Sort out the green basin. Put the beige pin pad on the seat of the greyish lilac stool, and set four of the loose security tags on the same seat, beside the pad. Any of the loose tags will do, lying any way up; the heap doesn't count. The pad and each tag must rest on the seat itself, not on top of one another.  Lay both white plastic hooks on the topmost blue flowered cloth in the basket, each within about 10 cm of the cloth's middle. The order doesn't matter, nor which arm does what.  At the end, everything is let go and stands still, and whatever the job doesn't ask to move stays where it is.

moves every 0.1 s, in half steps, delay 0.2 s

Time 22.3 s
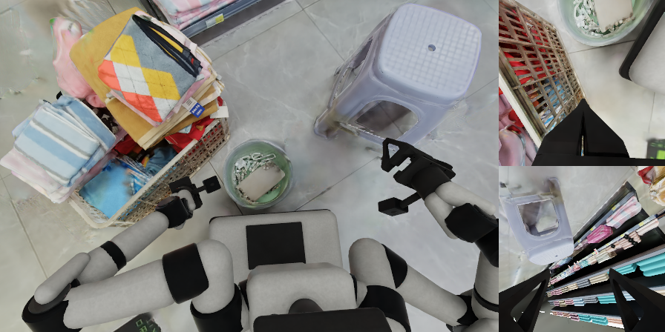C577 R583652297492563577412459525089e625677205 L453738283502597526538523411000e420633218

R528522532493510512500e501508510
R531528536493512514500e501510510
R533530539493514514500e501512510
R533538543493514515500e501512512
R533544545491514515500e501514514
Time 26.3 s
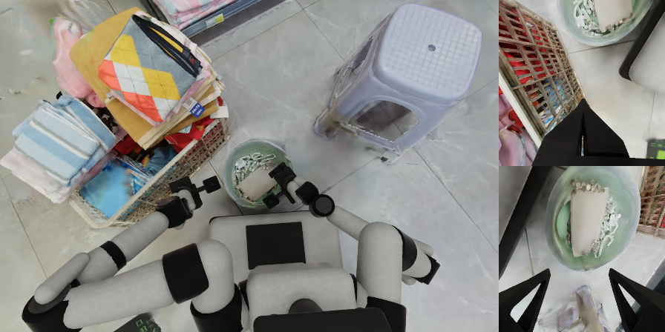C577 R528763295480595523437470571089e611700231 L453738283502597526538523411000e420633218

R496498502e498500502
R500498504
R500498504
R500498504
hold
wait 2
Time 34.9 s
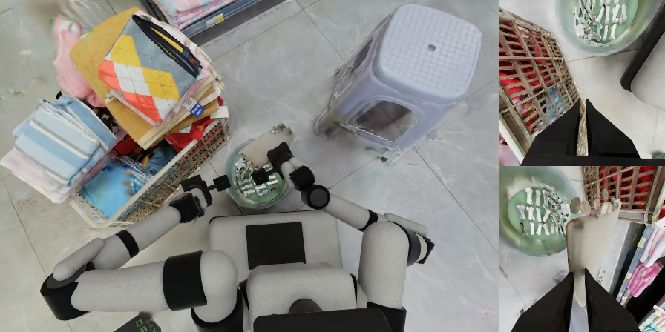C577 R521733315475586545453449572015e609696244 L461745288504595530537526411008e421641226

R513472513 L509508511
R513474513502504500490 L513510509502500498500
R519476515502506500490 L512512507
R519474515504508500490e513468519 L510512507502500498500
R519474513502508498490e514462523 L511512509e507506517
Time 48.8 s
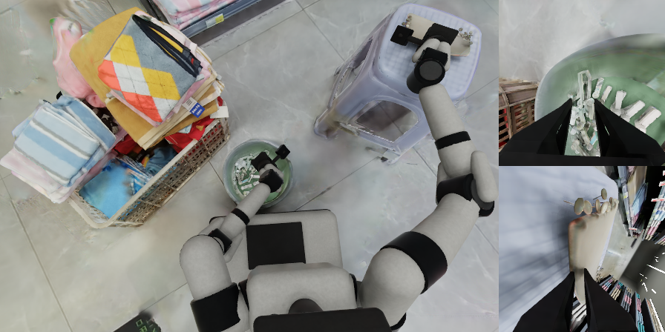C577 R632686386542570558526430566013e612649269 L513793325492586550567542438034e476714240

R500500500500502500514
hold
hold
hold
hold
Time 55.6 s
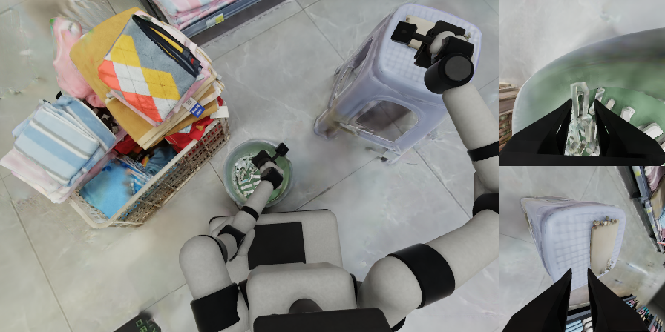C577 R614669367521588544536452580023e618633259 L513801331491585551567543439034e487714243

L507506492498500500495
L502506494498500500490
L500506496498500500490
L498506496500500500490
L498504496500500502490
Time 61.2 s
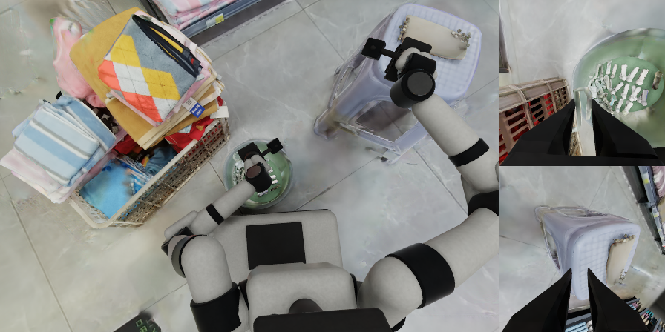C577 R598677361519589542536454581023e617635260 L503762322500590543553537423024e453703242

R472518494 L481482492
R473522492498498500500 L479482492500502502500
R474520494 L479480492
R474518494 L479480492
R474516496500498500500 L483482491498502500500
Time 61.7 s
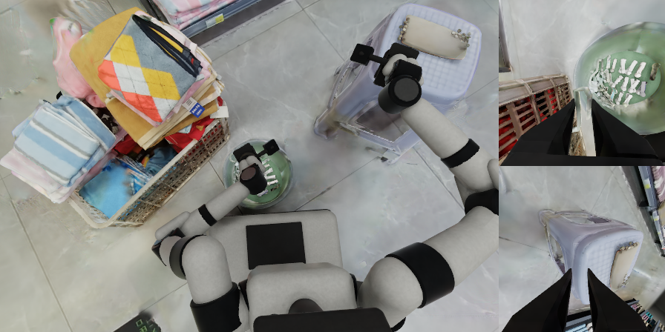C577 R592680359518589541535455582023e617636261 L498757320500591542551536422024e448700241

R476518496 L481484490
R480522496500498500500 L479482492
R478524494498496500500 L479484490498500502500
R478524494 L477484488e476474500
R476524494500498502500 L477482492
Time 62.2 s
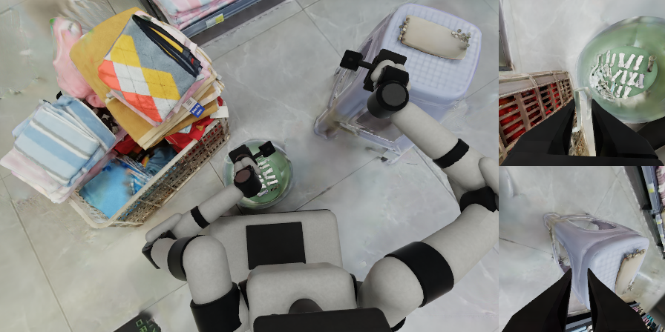C577 R586684357517590540533456583023e616638263 L495754316501591540550534421024e442696240

R476524494 L474480496502502504500
R478524494498498502500 L474480494
R478520494 L476480494
R478524494498498500500 L479486488498500500500
R478526494498496500500 L477488488
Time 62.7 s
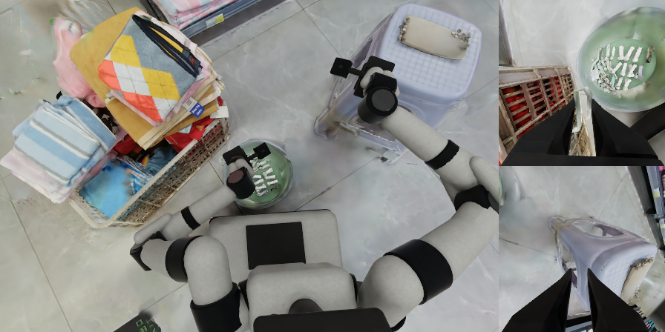C577 R581689355515591539532458585023e615640264 L491749313501592540548534419024e437690239

R480528494498496500500 L475486490498500502500
R480526496498498502500 L477486488e478472496
R478526496498498502500 L475488488498500502500
R478526494 L472480498
R480528494498496500500 L474480498502500502500
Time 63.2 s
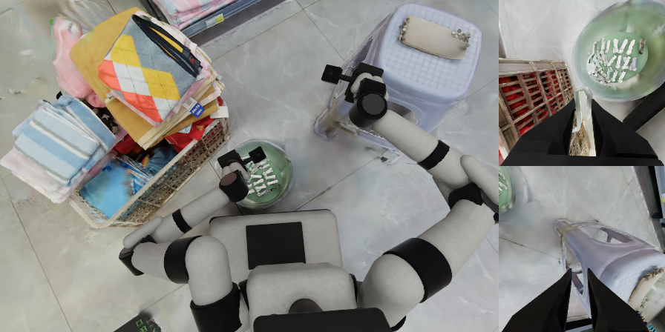C577 R576695353513592537530461587023e614643266 L487747308502594535548530417024e433686237

R480526494 L479484492
R482524497498496500500 L479488488498500502500
R480524496 L479488488e480464496
R480526496498498502500 L477490486496502500500e478458496
R480528496498496502500 L470484498
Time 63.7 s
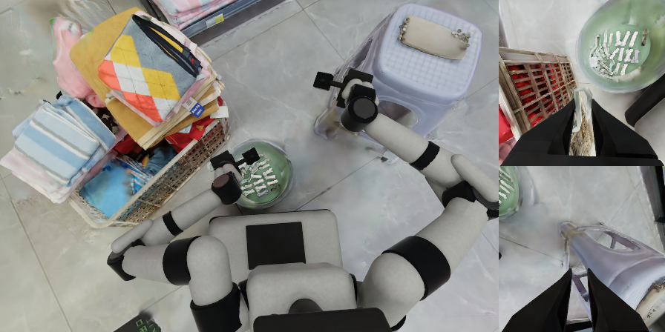C577 R571700351512593535528463589023e612646267 L482744305501594533548528417024e428680235

R482528495 L474486494500500502500
R482528495498498502500 L479488490
R480526494498496502500 L479492482496500502500e484456497
R480524494 L481492485e484448501
R482526495498498500500 L472484498502502504500
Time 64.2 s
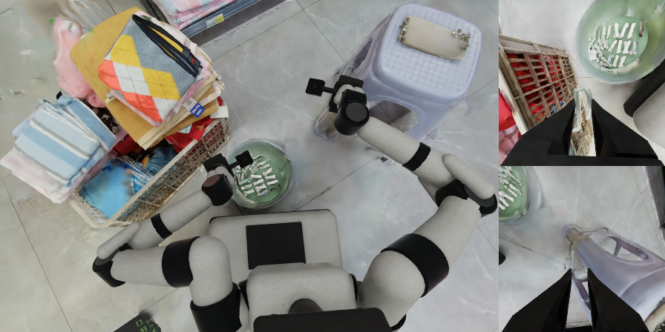C577 R567706349509594533527466590023e611649268 L478741301502595530547526415024e424672232

R478528494498496502500 L468488498
R480526496498496502500 L473492488498500502500
R484526497 L481490485
R482526497498496500500 L481490489498500502500e492448497
R482528495 L479492486e494442500
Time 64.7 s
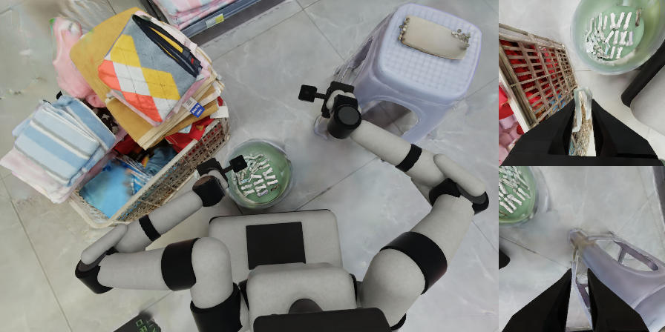C577 R561712347507595530524469592023e609653270 L472739297500596528545525414024e421661231

R482528495498498500500 L468484498502500504500
R482526495498498502500 L466484501
R482526497498496502500 L475490490500500502500
R484526497 L481492485496500500500
R482526495498496500500 L483490485e502450494
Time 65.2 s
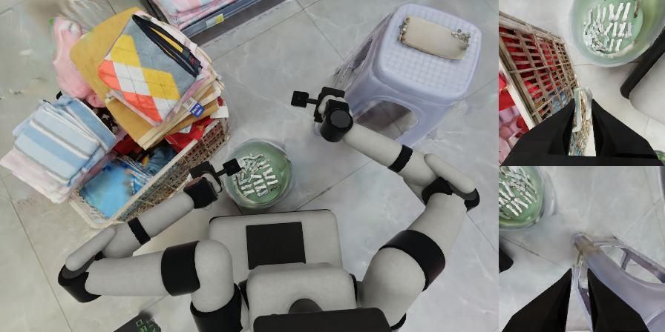C577 R557717345505596528522472594023e608656271 L466737294498596527545524414024e420651229

R481528492 L479490486498502502500e505446492
R482528495498498502500 L468484500
R480528494498496502500 L467482506504500504500
R484528495 L475490490498500502500
R482526495498498500500 L477492486
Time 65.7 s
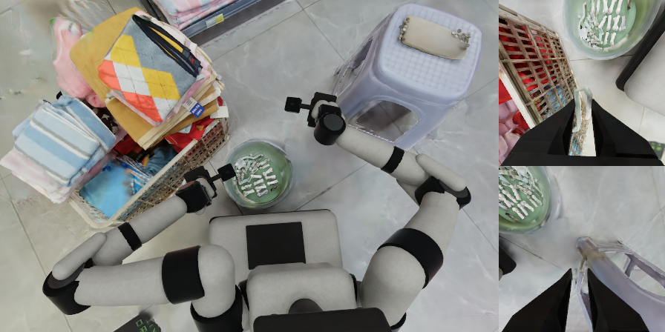C577 R552723343503597525519475595023e606659272 L462735289499597522544521413024e420641225

R482526495496498502500 L481490489498502502500e509460487
R482526495498496502500 L479490488e511458489
R481526492 L469482506502500504500
R481528492498496500500 L476482504
R481528492496496502500 L475490490498500502500
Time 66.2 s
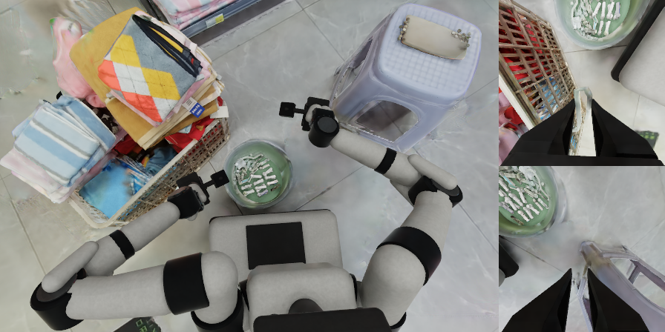C577 R548728341501597523516477596023e604662272 L458733286499598520544518412024e421634222

R482526495 L475492486
R483526493498498502500 L477490490498500500500
R483526493498496500500 L477490488
R483528493498496500500 L477492490498500502500
R481526492498496502500 L477492492
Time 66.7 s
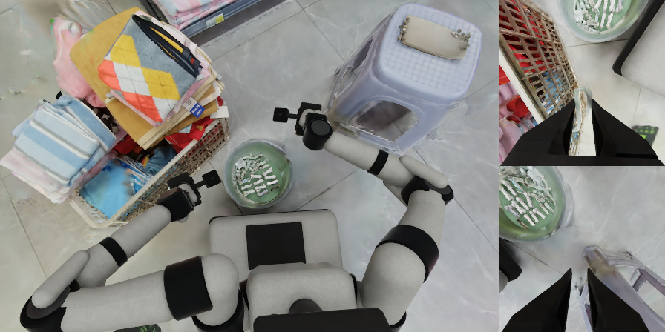C577 R544734339499598520514481597023e602666273 L452731282498599517544516412024e422628217

R481526492 L476490494498500502500e513474485
R483528493498498500500 L472490494e515474483
R481528492498496500500 L469480514504500502500
R481526492498496502500 L479478516504502500500
R481526492498496502500 L476488498498500500500
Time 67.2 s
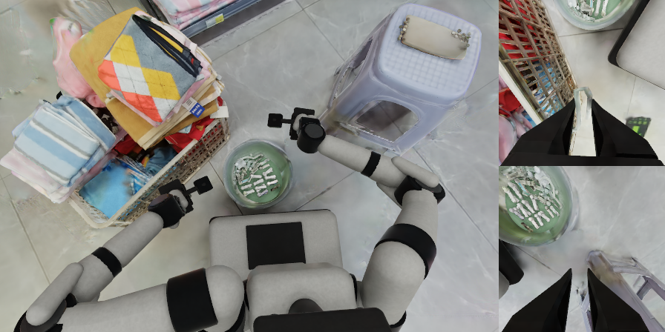C577 R540739337498599517511484598023e599669274 L446729279497599514545514412024e424624213

R483526493 L472490496
R481526492498496500500 L468490500500498502500
R481526492498496502500 L466492501498496502500
R481526490498496502500 L468492502
R481526490498496502500 L468490504500496502500
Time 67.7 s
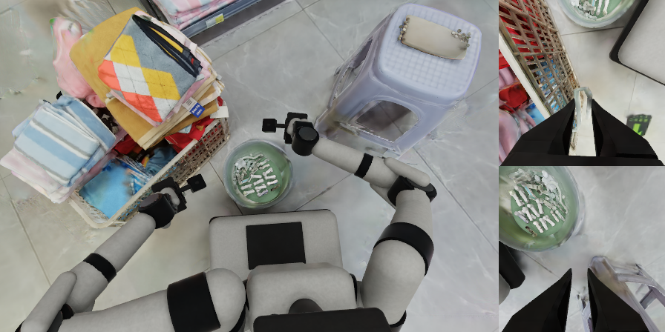C577 R535745335496599514508487599023e596672274 L442728276499600509546509412024e425621210

R481526492 L465488507
R481526492498498502500 L465488507500496502500
R479528490496496502500 L468488504498496502500
R481526490 L467488506
R481524489498496500500 L467490508500498500500
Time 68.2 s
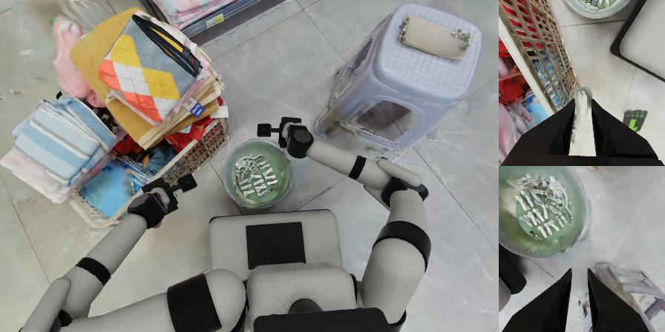C577 R530751332494599510505490599023e593676274 L435726275498600506549506413024e426620208

R481526489498496502500 L465490509500496500500
R481526490498496502500 L465488511500494502500
R481526492498496502500 L469490510500494500500
R481526492 L469490510500494500500
R479526490498496500500 L469490510498496500500
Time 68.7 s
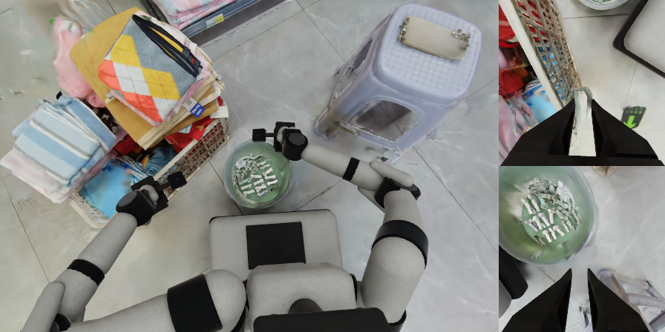C577 R527755330493599507502493600023e591679274 L429725276498600504552504415024e426619207

R479528488496496502500 L469490510498496500500
R481524490 L471490510500496500500
R483526493498498502500 L473492512500494500500
R482528495 L473492514500494500500
R482528495500498500500 L471492516500494500500
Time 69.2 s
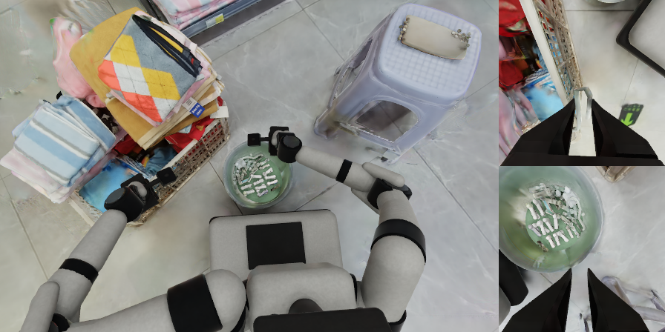C577 R522761327491600504499496600023e587682274 L423723277499600502556502417024e426618207

R482528495500498502500 L477494514498494498500
R482528495500496502500 L477494516
R483528493 L475494516500496498500
R482526495500498500500 L475496514500494498500
R482526495 L477496514498494498500
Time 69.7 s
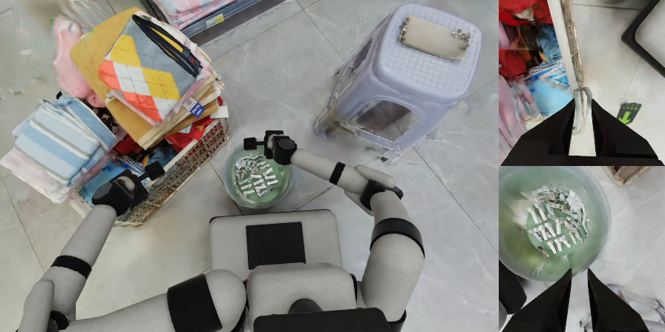C577 R519768325491600502497497600023e584685273 L416721279499600500561501421024e426619209

R486530495498498500500 L481498517498496498500
R486532495 L481496519500496500500
R486530497 L479496516500496500500
R486528499 L481496515500494498500
R488524501502500502500 L481498515
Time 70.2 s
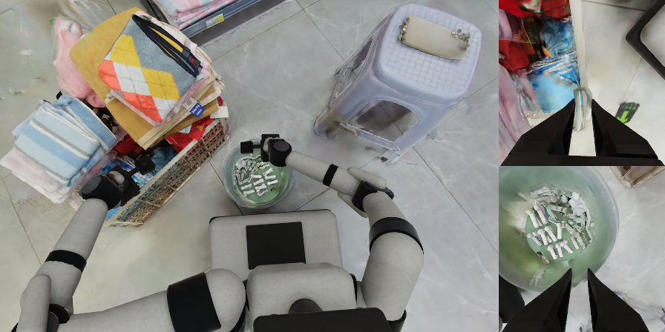C577 R516774323491600500495500600023e579688273 L410720282500600499565499424024e425620211

R490522501 L485498513498496498500
R492520501 L485498513
R492520501500500500500 L485498513500498500500
R492516503 L487500511500496500500
R492514501 L489498513
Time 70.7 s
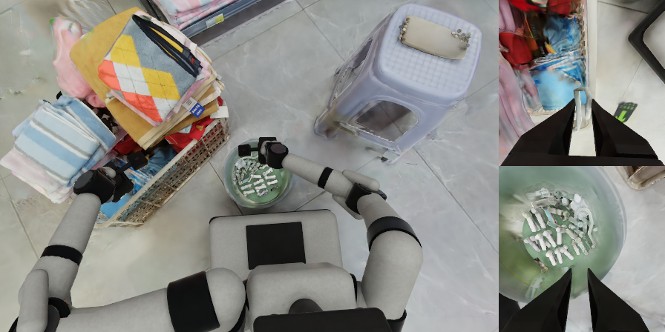C577 R514780323491600499494500600023e576691272 L406719283501600497568497427024e425621213

R494510502 L493498512
R496512504 L491498509
R496512506 L489498509500498500500
R496512504 L487498509
R494510502 L489498509500498500500
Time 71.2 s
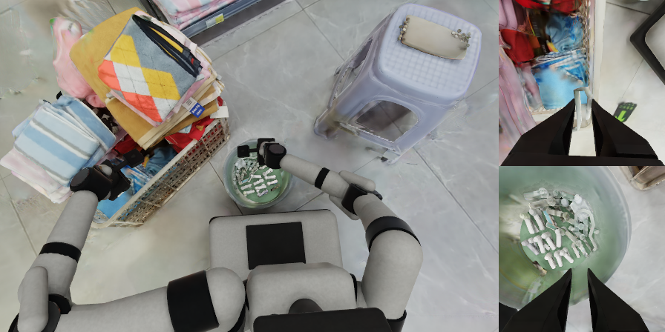C577 R513782323491600499494500600023e574692272 L404719285502600497569497428024e424621214

R496510504 L491500509
R496512504 L491498511500498500500
R496512504 L491498509
R496512504 L489498509
R496512504e495514492 L489498509500498500500
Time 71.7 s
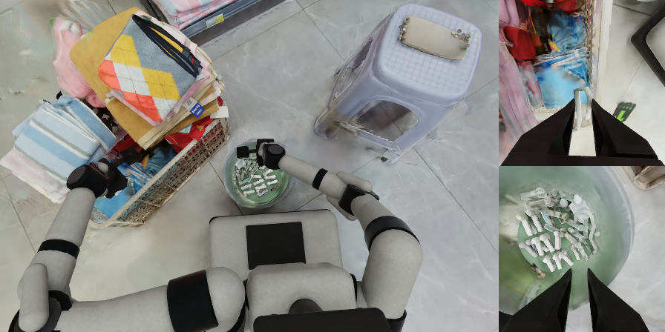C577 R513785322491600499494501600023e573693271 L403718286503600496570496429024e424622215

R496512502e495514492 L489498509
R494512498 L489498509500498500500
R494512498 L489500509
R496506502 L493500510
R498504502 L498500506
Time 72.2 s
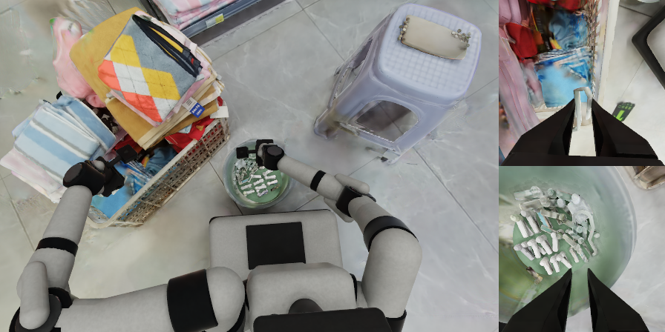C577 R512787323491600500494500600023e571694270 L401718287503600496572495431024e424622216

L498500506
L498500504
L498500504
hold
hold
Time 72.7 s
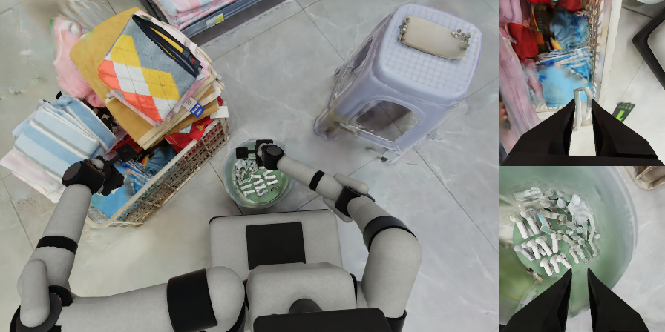C577 R512787323491600500494500600023e571695270 L401718287503600496572495431024e424623217

hold
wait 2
R498510498 L498510502
R494520496 L498524502
R492526493500498502500 L500532502500498500500
R490526493 L502532504
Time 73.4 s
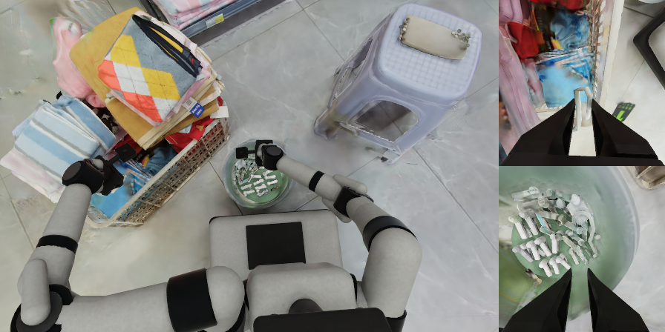C577 R511790322490600499494500600023e569695270 L400721287503600495572495431024e423624218

R496516498 L502522504
R496510498 L500522504
R494506502 L500524506
R496508500 L502530506
R496510498502500502500 L502532504
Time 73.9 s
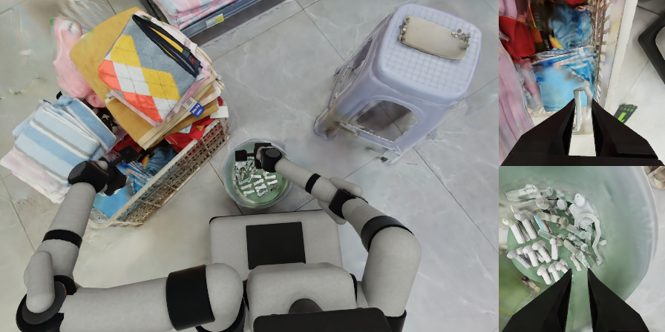C577 R510794322490599499494500600023e567697269 L399726288502600495573495431024e423627221

R498510500 L502530506502498498500
R500510500500500502500 L500530506
R498508500 L502530506
R496510502502500504500 L502532504
R494512502 L502530504
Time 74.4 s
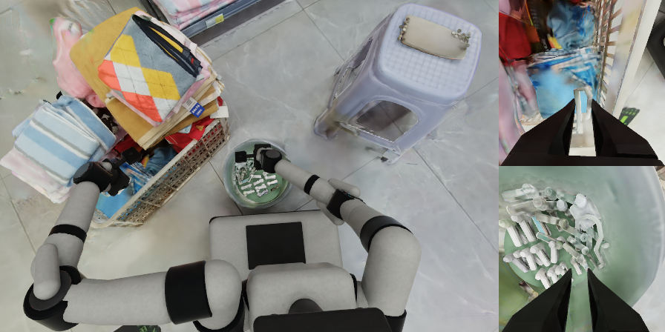C577 R510796321488599499494500600023e566698268 L399734288503600495573495432024e422631224

R498512500500500504500 L502530506
R496510500500500506500 L502530506
R498508500 L504526504
R500512498500500504500 L502526504
R496514500499500508500 L500526506
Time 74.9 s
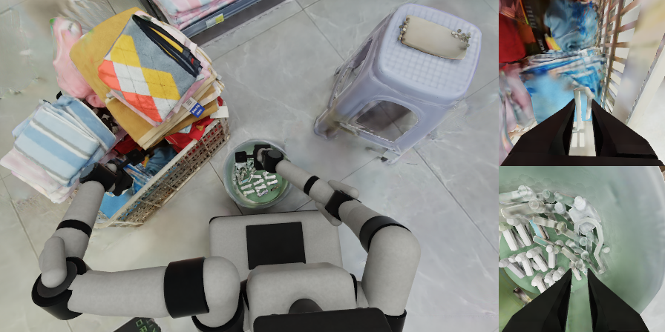C577 R509799321484599499493500600023e565699268 L398741289503600495573494432024e421635227

R498514502499502508500 L500530504
R498510500 L502522502
R496508500 L502522502
R494506502 L500524506
R496504502 L500530504
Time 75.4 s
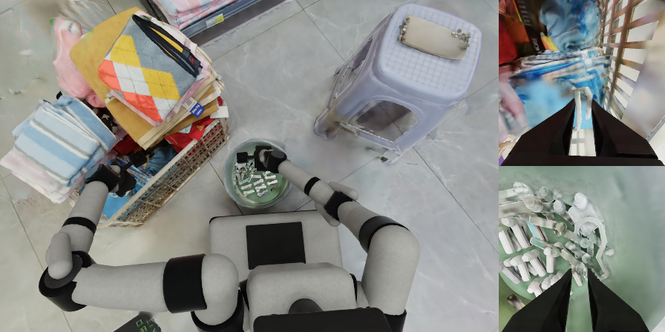C577 R509802321480598498494501600023e564700267 L398747289503600495573494432024e421639229

R498504502 L504522502
L502512502
R500502500502500500495 L500502504502498502514
R498500502502500500495 L498500504502498502511
R500500500502500500492 L502500504502500500506
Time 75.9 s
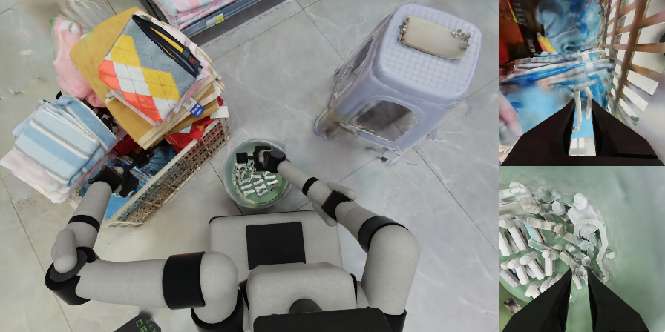C577 R508803321480598498494500600020e563700267 L398751290503600495573494432031e421642231

R500498502502498500492 L500500504
R500500500500500500493
R500498502500500500495
R500498500500500500495
R502500500500500500495
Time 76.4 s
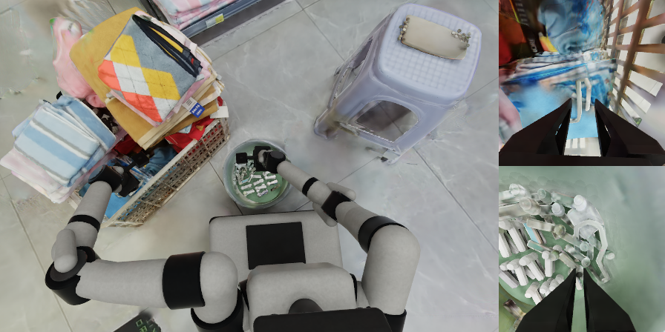C577 R508803321480598499494500600011e563700267 L398751290503600496573495432035e421642231

R500498502500500500495
R504492500500500498506 L502488500
R504484500500500496500 L502476500
R504480500500500494500 L502468496
R506478504500500494500 L498462496
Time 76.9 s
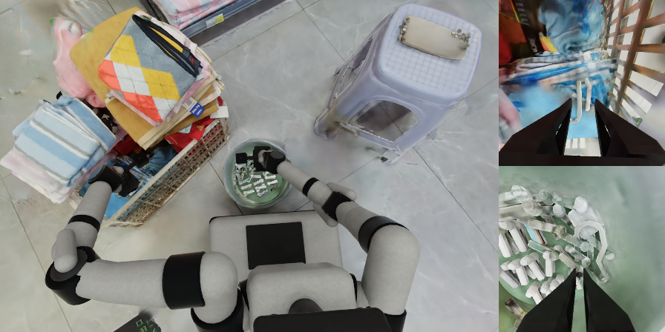C577 R508802321480598499493499600011e564700267 L399750290503600497573495432035e421641231

R504486502 L499478492
R506490500 L503480488
R506490498498502498500 L507476488
R506486498498504498500 L505468490
R504484500 L501466492
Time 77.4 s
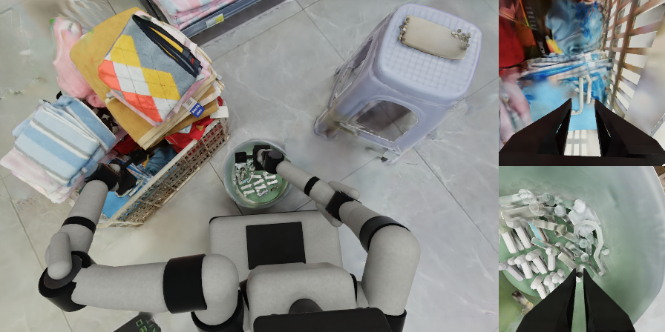C577 R509798321483599500494499600011e566699267 L399744291503600497573496432035e421637228

R504486500500504500500 L503468488
R508486501 L503468488
R506486498 L505470490
R506486500498504500500 L509472487
R508486499498506500500 L513472483
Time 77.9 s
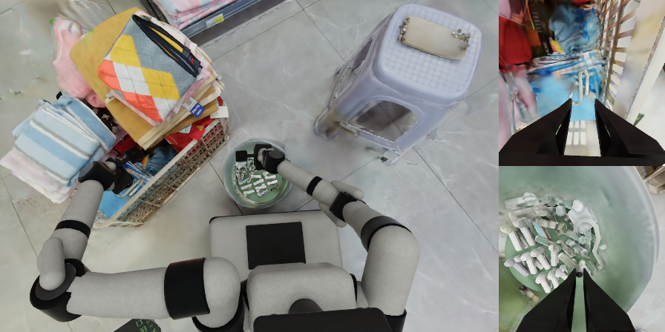C577 R509795321483599501497498600011e569699267 L399736291503600498573497432035e422632225

R506484498498506500500 L514472479
R506486498500506500500 L511472481
R506486498500506502500 L513472481
R506486498500506502500 L515474481
R508486497498506500500 L515474481
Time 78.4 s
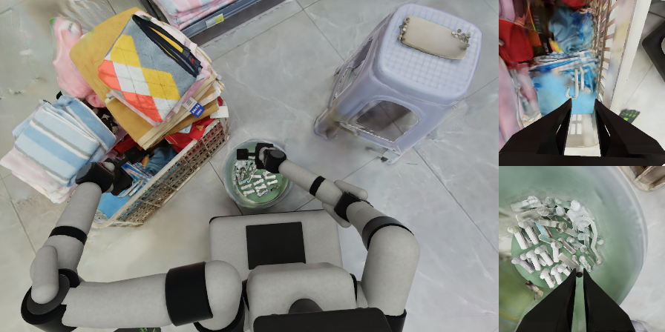C577 R510790321482598502502499600011e572699267 L402729288502600498573497432035e422628221

R506492498 L509484485
R504492498500504502500e509508493 L511486483498498498495
R504488498500506502500e513508491 L520486477496498498495
R506486496500508502500 L522482476498500500495
R510490495498508502500 L522482478
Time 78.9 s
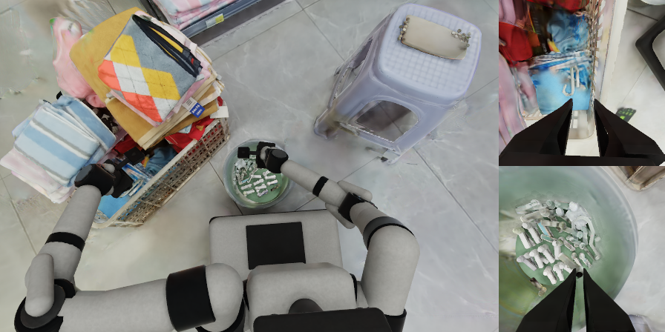C577 R511787322481598503506498600011e575699266 L405725286503600497574496432029e423625218

R510488499498508502500 L518482477
R508488499498510502500 L518482477
R504488498498508504500 L515484481
R506488496498508504500 L515484481
R510488497498508502500 L518484479
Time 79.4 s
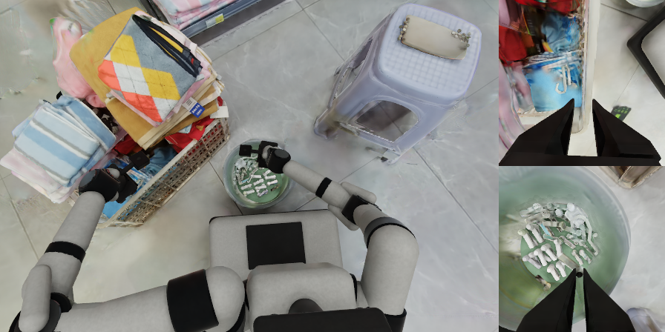C577 R512784321480598504512499599011e577700264 L410721282503600497573496432027e424621213

R508486499500510502500 L520484477
R506490498500508502500 L515488481
R504498498 L507492488
R504502498 L503498492
R504502498 L501500492
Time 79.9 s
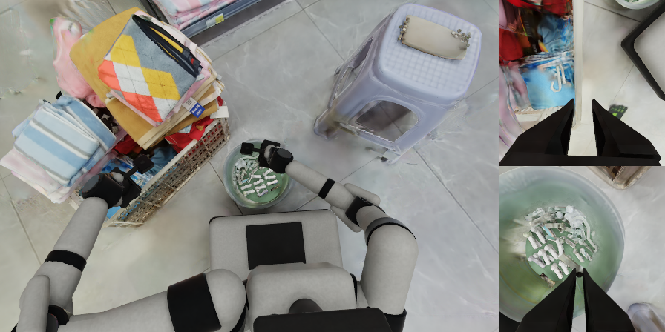C577 R513781321478598505517499599011e579700264 L413718279503600497573496432027e425619210

L501500492
L503500492
L503500492
L502500496
hold
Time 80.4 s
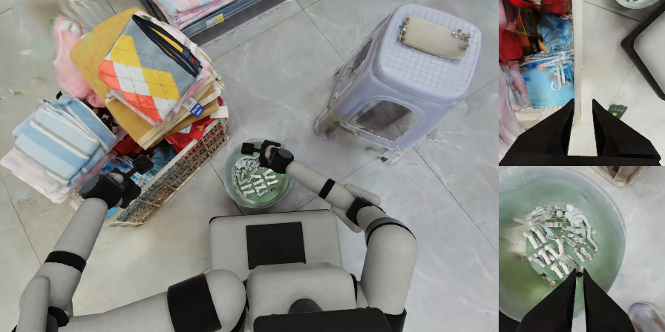C577 R513781321478598504517499598011e580700263 L413718278503600497573496432027e426619210

hold
R504490502502502500500 L504500498
R510478507502502498500 L508502499500502500500
R513474509504502496500 L508504499
R515472509504502494500 L508504499502504500500
R511472509 L508502499
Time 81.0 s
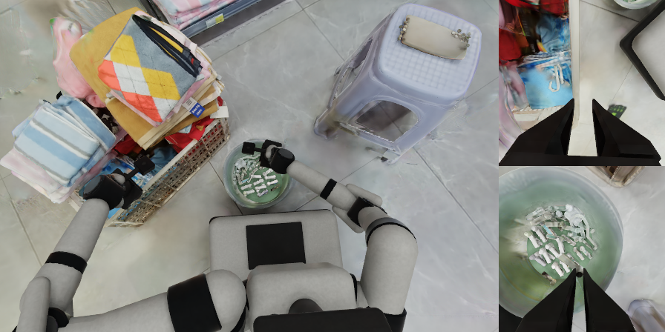C577 R516778322480598507520498598011e582699263 L415719278503600497573496432027e426619209

R510472507502502496500 L506502500
R514474507502502494500 L506500502502504502500
R512474505502500496500 L506502502
R514472505502500496500 L508502501
R516474505502502496500 L504502502
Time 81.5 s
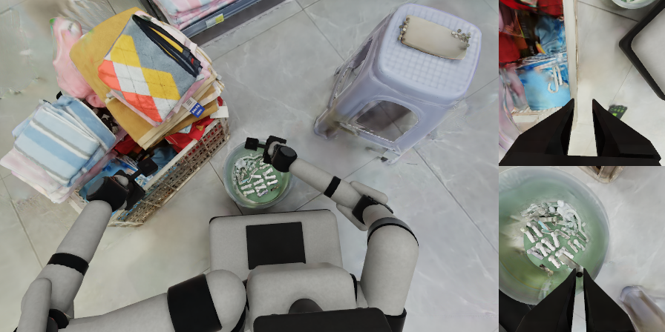C577 R518772324483598510523494597011e584697265 L417719277503600497572496431027e426619209

R512474505502502496500 L506502500500504500500
R512474505502502496500 L504502500
R512472505502500496500 L506502500
R508482503 L504502500
R510484503500500498500 L504502502502504502500
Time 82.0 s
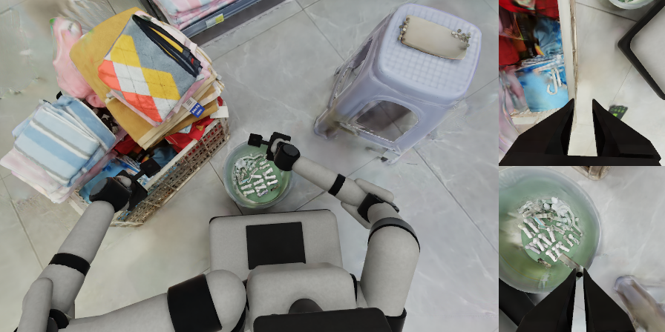C577 R522765326486598513525490596011e587694266 L418720277503600497571496430027e426619209

R514482503500500496500 L506502502
R515476507502500496500 L506502502
R515474507502500496500 L502500502
R518476505502502496500 L504500500502502502500
R518476505 L506502500
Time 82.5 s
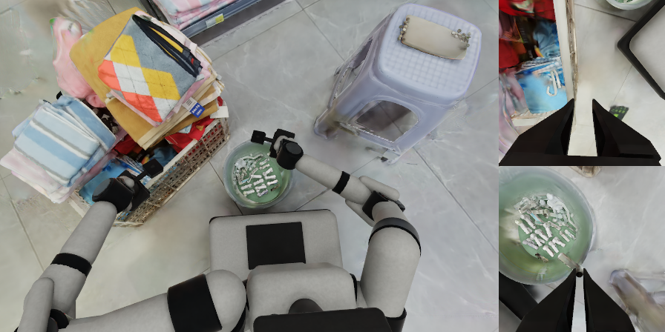C577 R526760327489598516527488596011e589692267 L419720278502600498570497429027e426619209

R516476505502500496500 L504502500500504500500
R517476507502502496500 L502502500
R510484503
R512484503500500498500 L504502498500502500495
R516482505500500496500 L506502500500502500495
